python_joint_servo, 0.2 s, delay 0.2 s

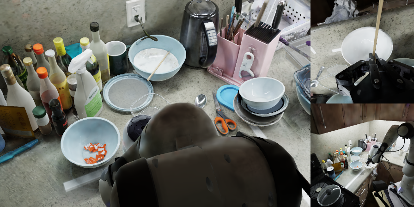R joints 13 11 10 -148 -10 178 11, 471 219 73, 28 13 -95, -39 92 2, 5. Camera -60 75 1017, 63 10 -77, 16 -99 0
arm.servo_j([0.225, 0.184, 0.170, -2.589, -0.182, 3.101, 0.194])
arm.gripper.move(0.005)

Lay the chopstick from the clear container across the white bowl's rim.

arm.servo_j([0.280, 0.205, 0.115, -2.591, -0.212, 3.135, 0.239])
arm.gripper.move(0.000)
